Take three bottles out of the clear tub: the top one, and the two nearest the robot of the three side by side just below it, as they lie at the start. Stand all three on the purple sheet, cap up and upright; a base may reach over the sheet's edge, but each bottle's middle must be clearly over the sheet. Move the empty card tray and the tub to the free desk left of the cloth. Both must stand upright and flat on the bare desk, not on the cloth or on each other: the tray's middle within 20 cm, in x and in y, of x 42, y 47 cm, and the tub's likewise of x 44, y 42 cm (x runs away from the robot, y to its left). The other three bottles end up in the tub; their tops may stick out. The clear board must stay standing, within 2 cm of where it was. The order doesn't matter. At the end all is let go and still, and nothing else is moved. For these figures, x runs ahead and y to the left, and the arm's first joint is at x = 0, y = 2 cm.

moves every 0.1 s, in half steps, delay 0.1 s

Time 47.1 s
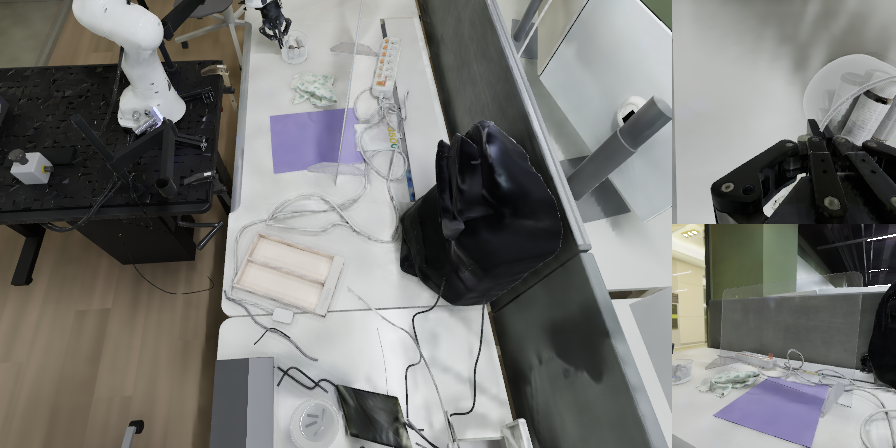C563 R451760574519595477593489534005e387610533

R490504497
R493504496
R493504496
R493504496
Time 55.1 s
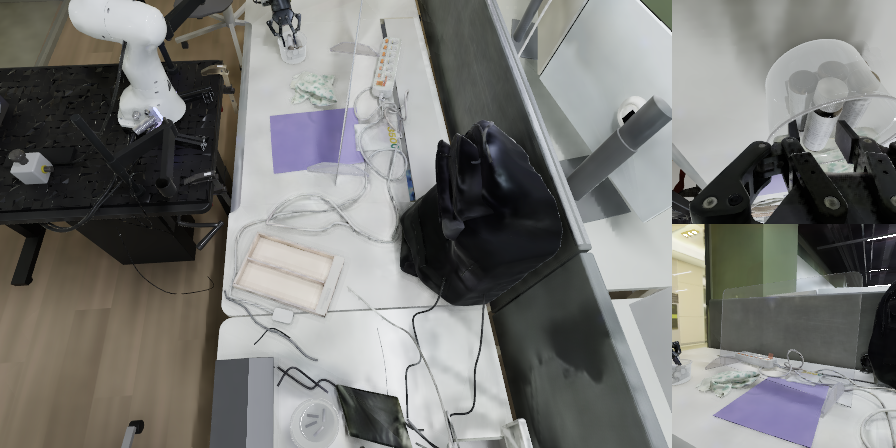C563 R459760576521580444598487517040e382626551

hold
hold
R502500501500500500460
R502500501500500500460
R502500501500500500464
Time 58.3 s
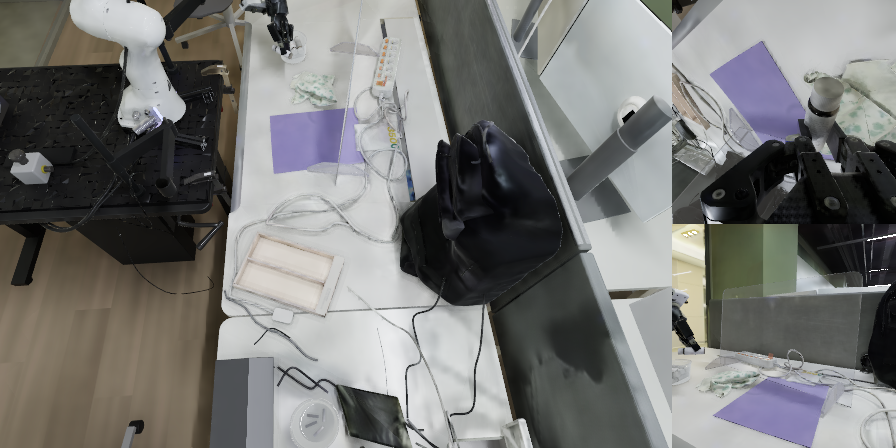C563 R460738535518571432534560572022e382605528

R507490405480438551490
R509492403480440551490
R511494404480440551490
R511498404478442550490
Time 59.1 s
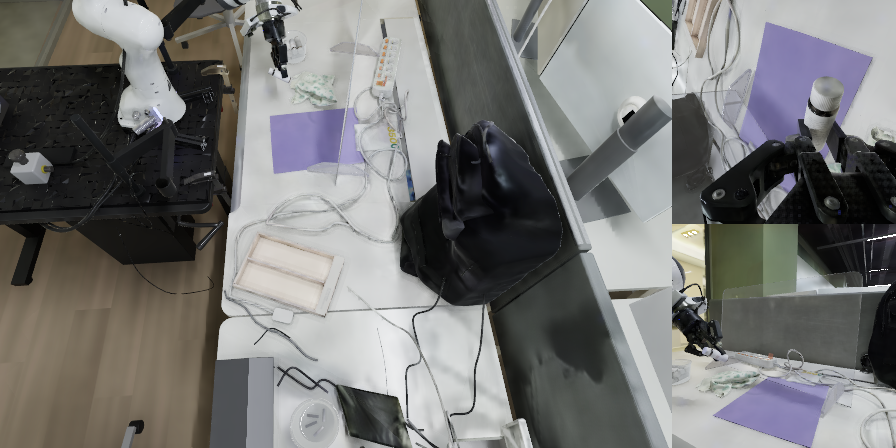C563 R460740506519565427456572553022e385601519

R517512403477446554490
R517514403477448554490
R519516404477448554490
R522518402475448555490
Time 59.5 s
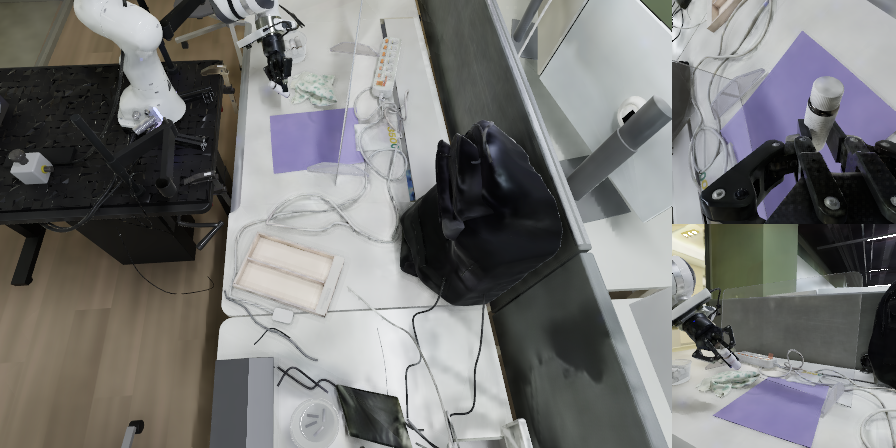C563 R460742491519563425425559530022e388601516

R522520400473446555490
R524522401473446555490
R524524401473448555490
R526530395473448555490
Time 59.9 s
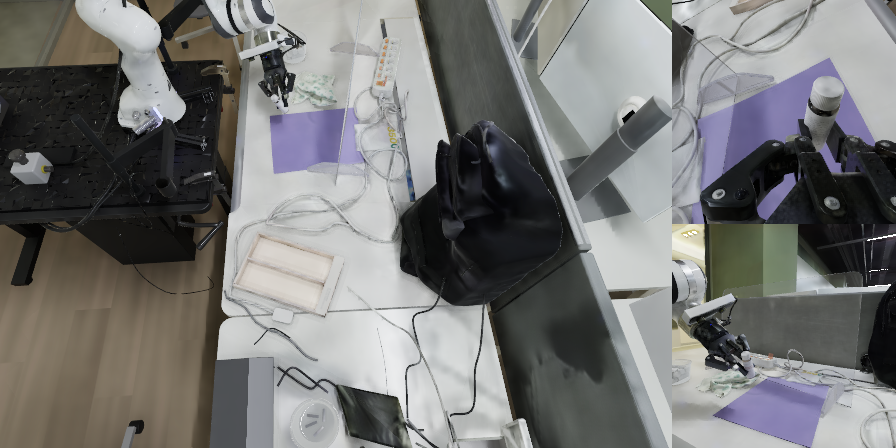C563 R461745477521559422406535501022e392603515

R529536392473448555490e557532503
R533554384477454548490e576552512
R538570380479460542490
R539572401485472527490
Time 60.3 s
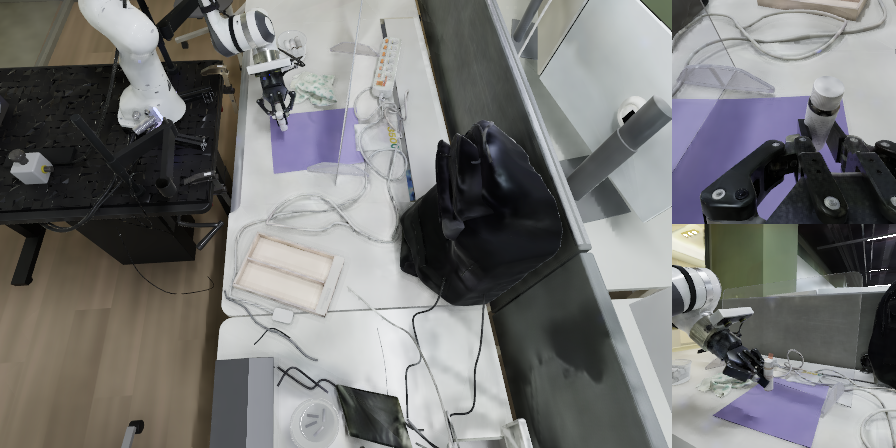C563 R461751461524557421403507476022e399607516

R545568423490482514490
R547546455493488504490
R545528477494492498490
R540512488497494495490
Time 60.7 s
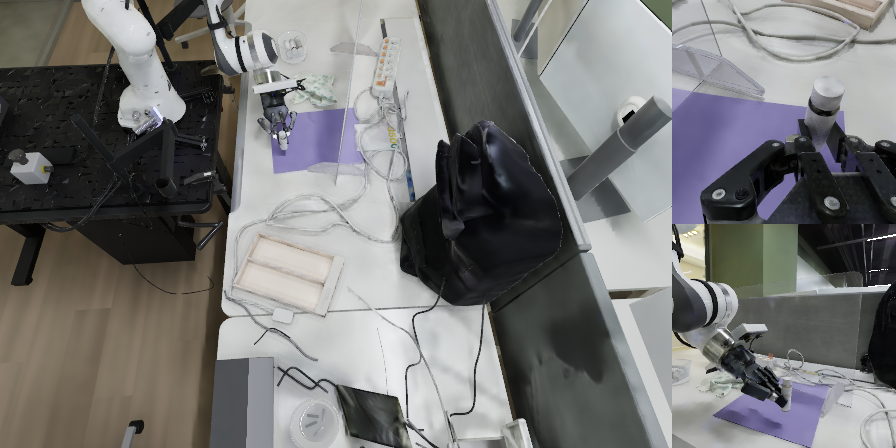C563 R462759453524556421405498470022e407614518

R535506493498496493490
R533502494500496494490
R530500496500496494490
R524502494500498494490
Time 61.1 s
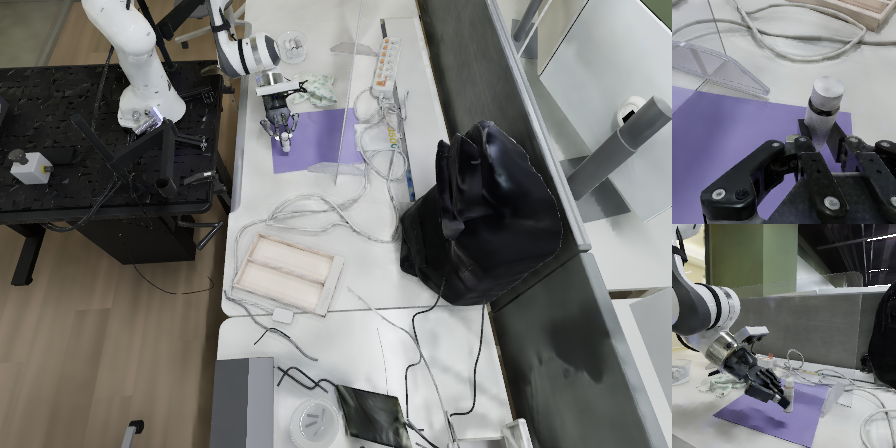C563 R465760453525555421405498468022e409616519

R516502494
R508502494
R503502497
hold
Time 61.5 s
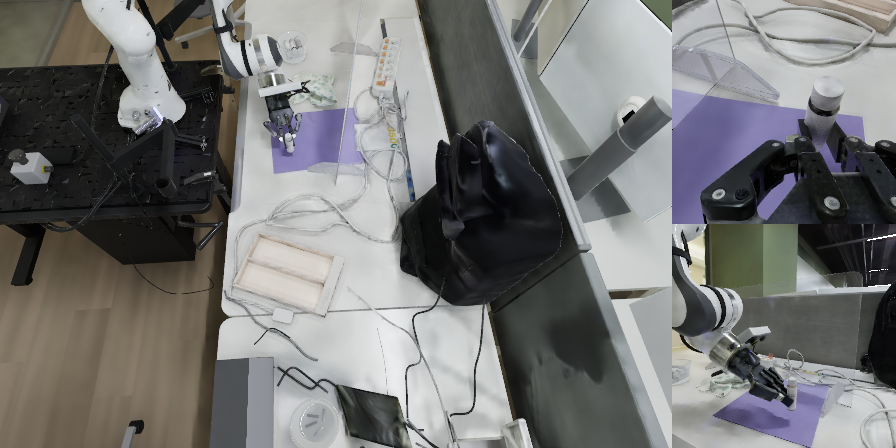C563 R467760452527555421405500468022e410617519

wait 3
R498512501
R498522501
R498530501
R499532502498500501490
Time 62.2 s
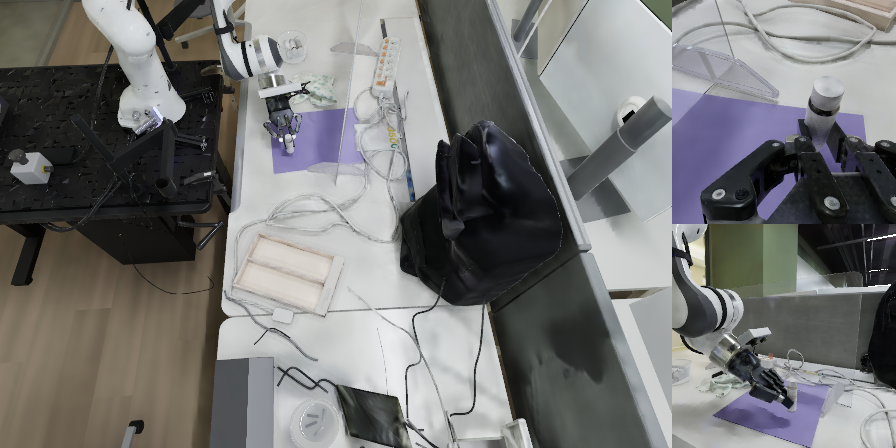C563 R467762452527555421405501469022e411618520

R501528504
R501526504
R501526504
R499526504
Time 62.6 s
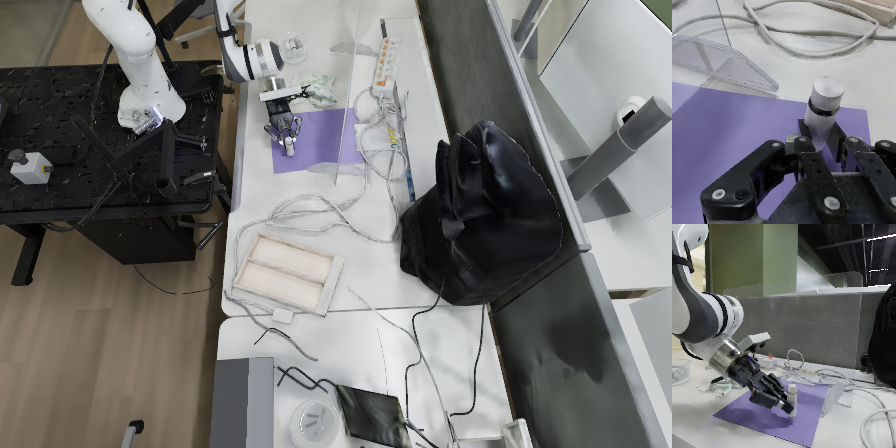C563 R467765452527554420405500468022e412621522

R499526504
R499524504
R499518504
R499512504
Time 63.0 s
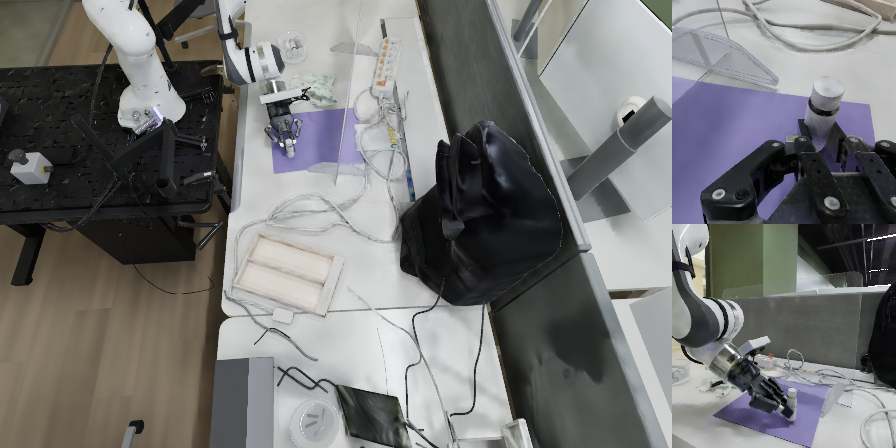C563 R467767452527554420405500468022e414624523

R499508504
R499506504
R499506504
R499504504
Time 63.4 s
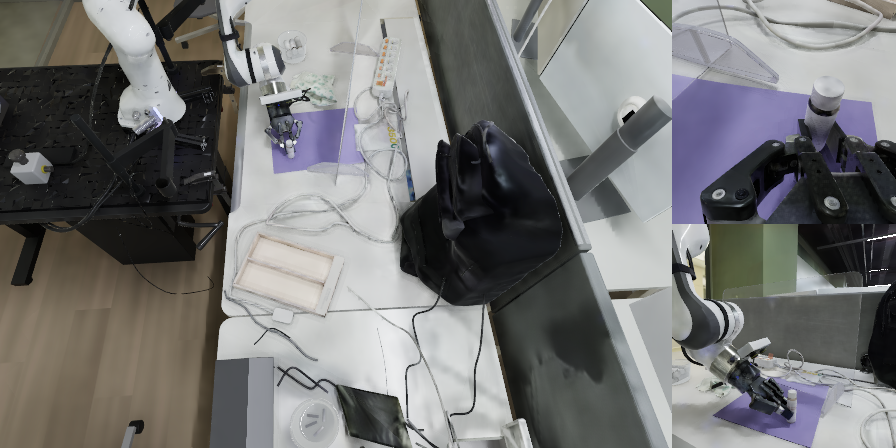C563 R467768452527554420405500468022e414624523

R499504504
R499504504
R499502504498500499519
R499502504498500499519
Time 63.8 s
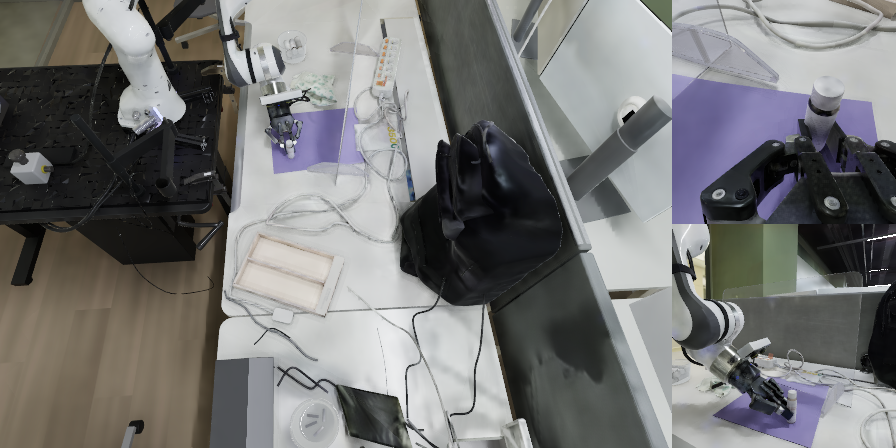C563 R467768452527554420405500468022e414624523

R499502504498500499519
R500500500498500499511
R499496496
R500494494
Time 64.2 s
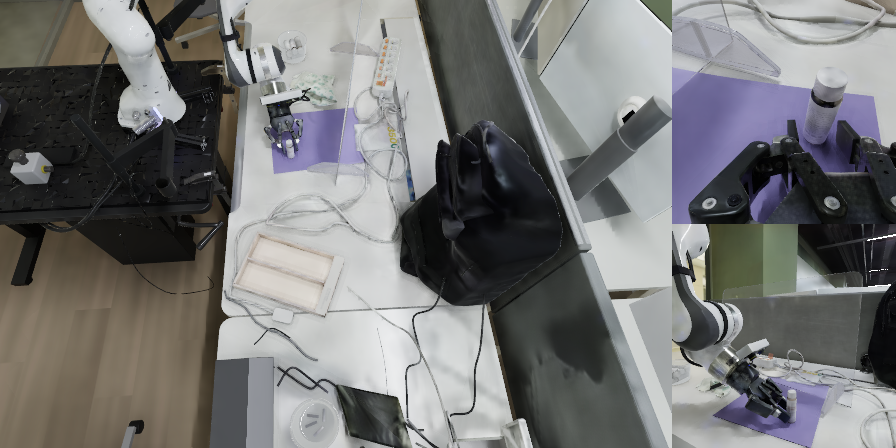C563 R467769453527555421405500468041e415625523

R495482505
R492470516
R486450538
R480430559502500501500
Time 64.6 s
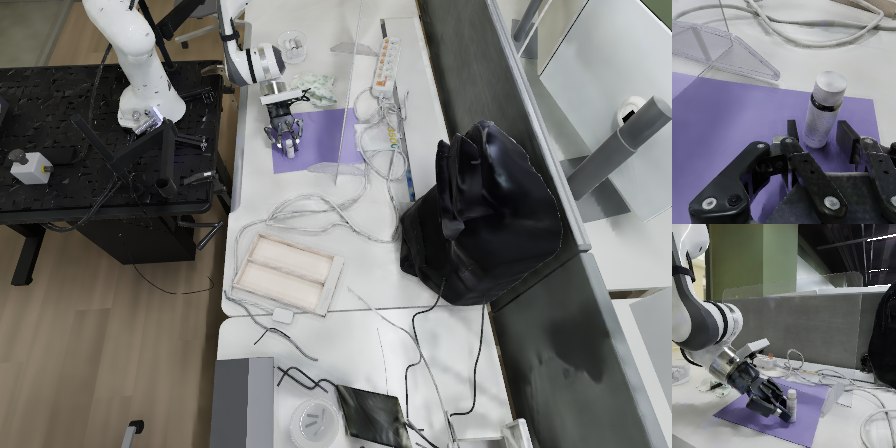C563 R467768453527553420405501468041e413623523

R474426605517500507500
R471428641530502512500
R472436670543502516500
R472440683549502517500
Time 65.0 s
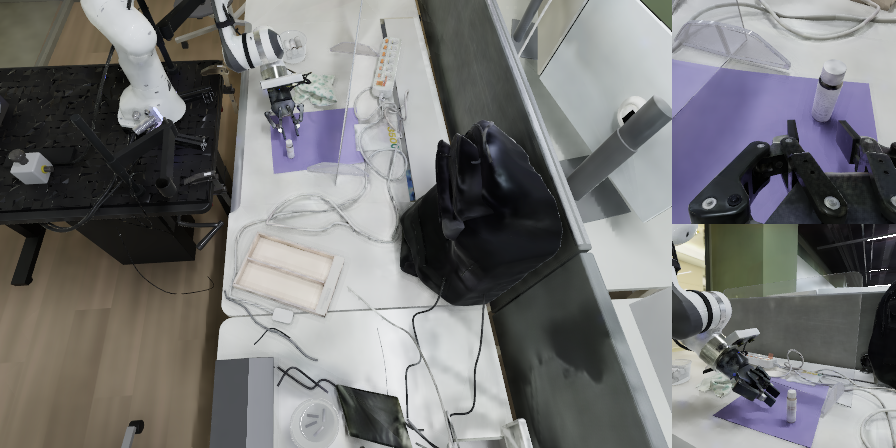C563 R467761471525561425405502470041e405614521

R471446689553500518500
R470454691557500519500
R473460689559498520500
R476462686559498520500
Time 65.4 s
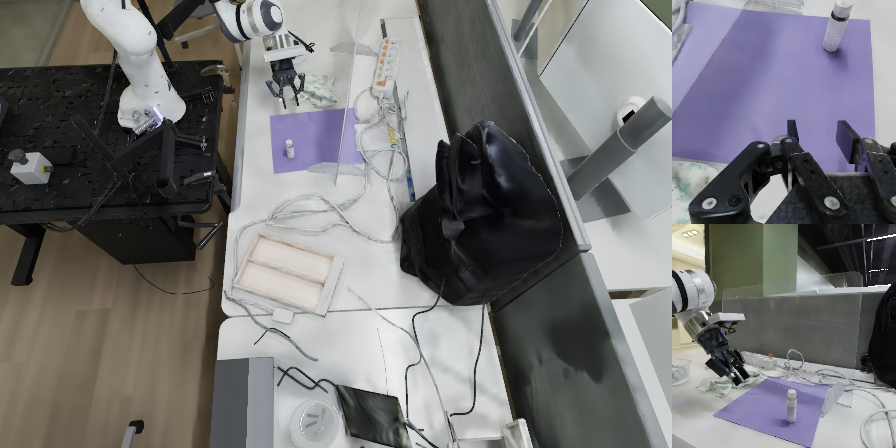C563 R466755500518580442404502473041e396605514

R481464683557498519500
R486464685558498517500
R494464687556498515500
R498466688557496513500
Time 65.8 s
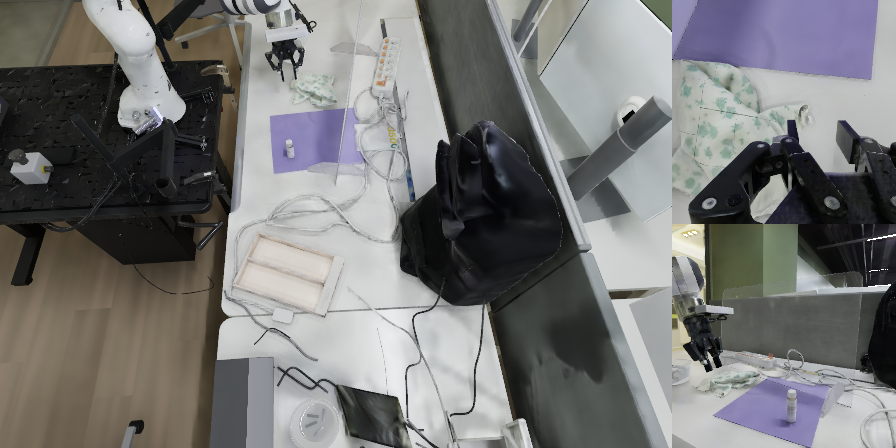C563 R463750528508594467403500476041e391601511

R499470684555496512500
R500476680551496511500
R500490672547498510500
R501504668543498509500
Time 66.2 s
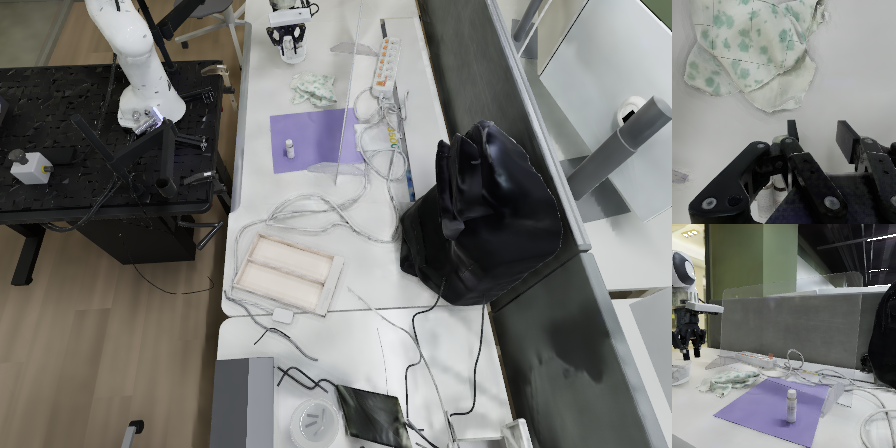C563 R461746556501600493402499478041e391601512

R503524660539498508500
R503538654535496507500
R506542628528496503500
R508540603522496502500
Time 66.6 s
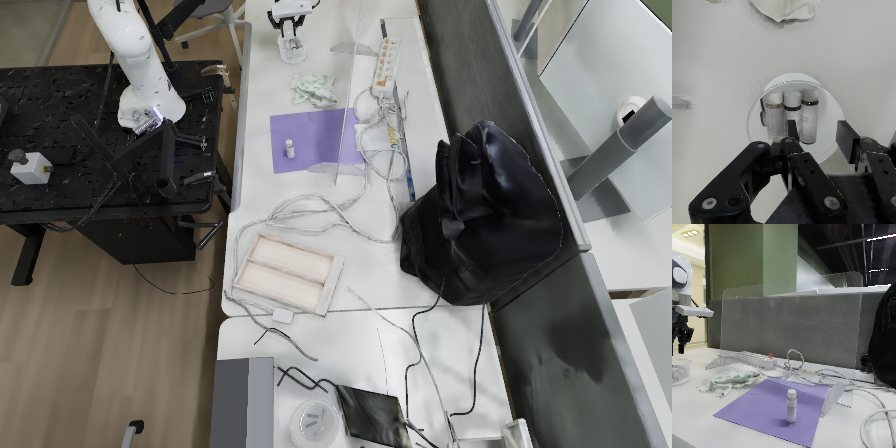C563 R459747578496599511402498478041e395604515

R510530565515498500500
R513520537509498498500
R512512516505496497500
R510506509505496497500
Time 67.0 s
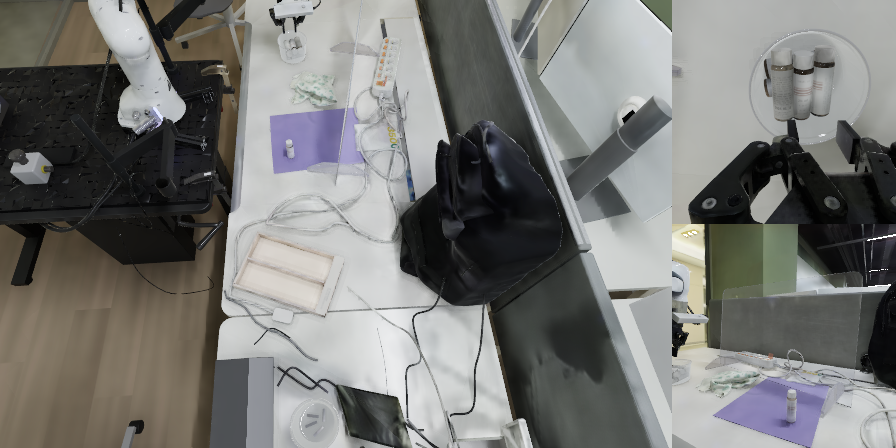C563 R460751585495599515402498479041e399608518

R509504506505496497500
R505504505503496497500
R505506505
R501506504
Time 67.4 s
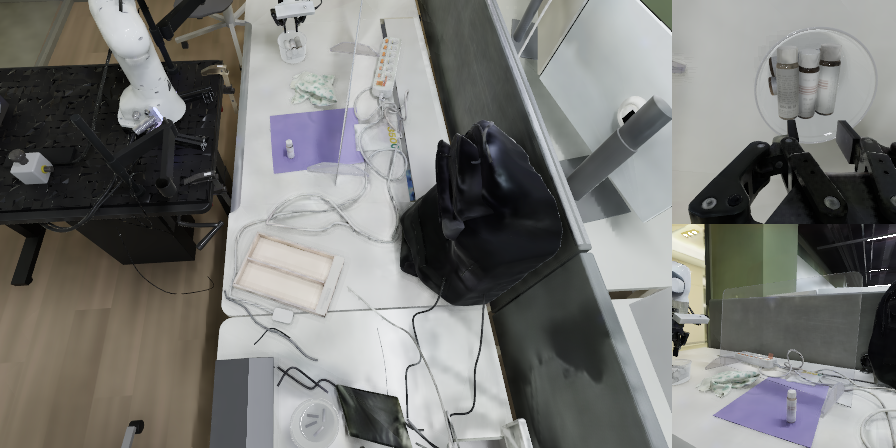C563 R461751586495599516402499478041e400608518

R499504502
hold
hold
hold
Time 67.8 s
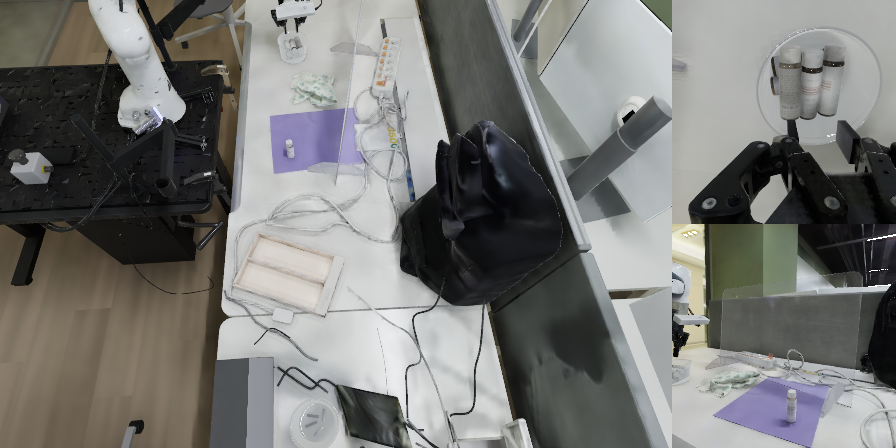C563 R461752586496599517403500477041e400609519

hold
hold
hold
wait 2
R502506501500502500460
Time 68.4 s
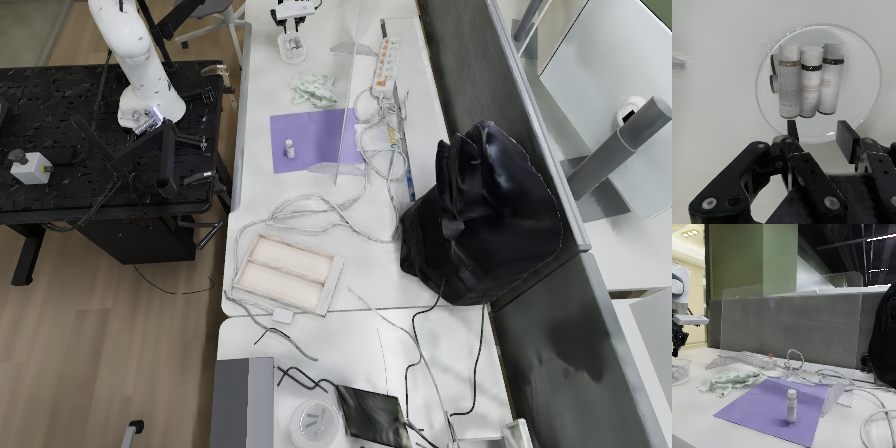C563 R460752587496598517403500477041e400609519

R501516504500502500460
R499532510500502500462
R498550514500502500472
R500558515500504500482
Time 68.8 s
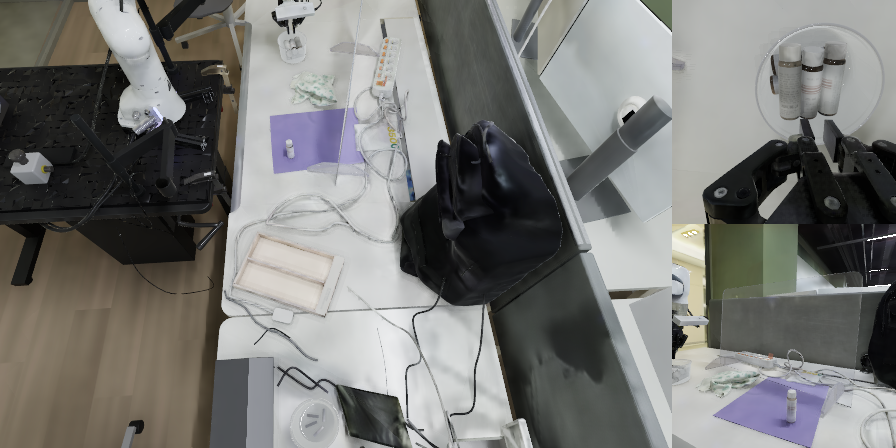C563 R460754587496598517403500477009e401610520

R502560515500504500491
R503554511
R504546509
R504540507
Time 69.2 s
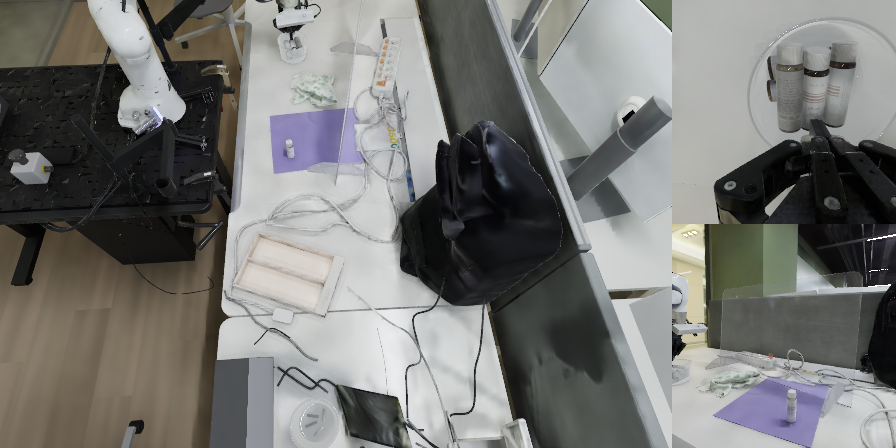C563 R460762588496598517403500477000e404614522

R504538507
R503540505
R501546502
R502546501
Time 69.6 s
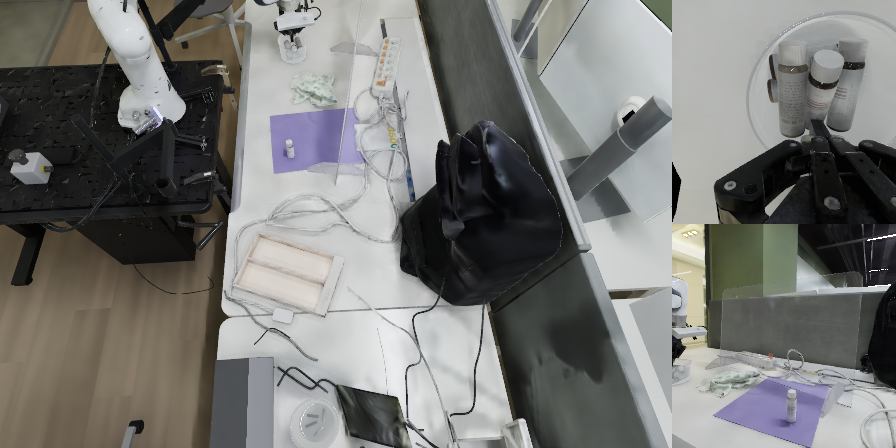C563 R460763589497598517403501477000e406616524

R501542498
R499538496
R499536496
R499524496
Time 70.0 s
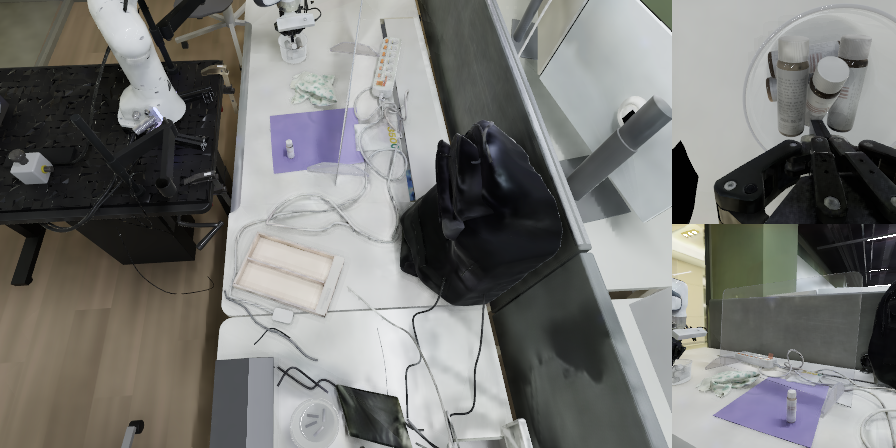C563 R460764589497598518403501478000e406616524

R499512496
R499488496
R499466496
R501444490
R500424485495502503500
R499430473489502501500
R496446462485502502500
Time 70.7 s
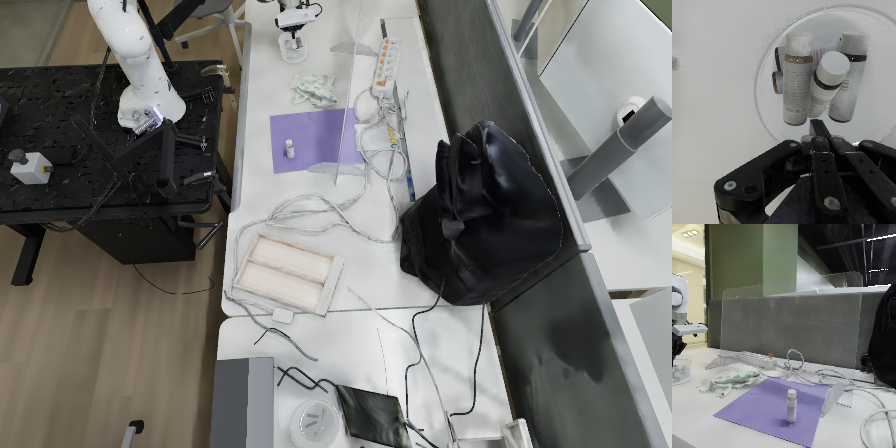C563 R462758590498598518402502478000e404614523

R493466457484502500500
R488482458484502500500
R486488459484502500500
R486488459484500500500
